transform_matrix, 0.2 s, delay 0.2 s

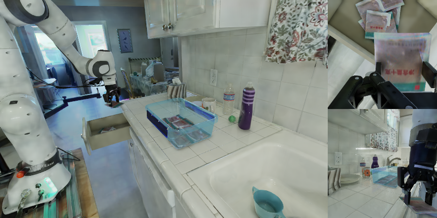R 392 350 83, 2 18 -98, 86 50 11, 64. Camera 156 -695 438, 47 79 -38, 84 -53 -7
matrix: -0.513 0.858 0.021 0.392 0.846 0.502 0.182 0.350 0.146 0.111 -0.983 0.083; gripper: 0.064

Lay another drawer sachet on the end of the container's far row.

matrix: -0.510 0.860 0.010 0.399 0.846 0.500 0.187 0.352 0.156 0.104 -0.982 0.090; gripper: 0.054
